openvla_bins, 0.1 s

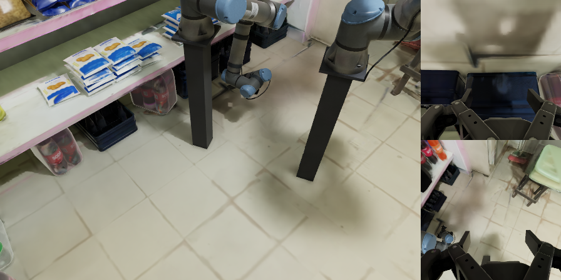R 694 -797 1134, 20 28 94, 92 27 -27, 88. L 143 -352 2045, -52 2 86, -72 53 -45, 88. Camera 1491, -2 -65 -76

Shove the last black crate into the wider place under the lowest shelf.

done
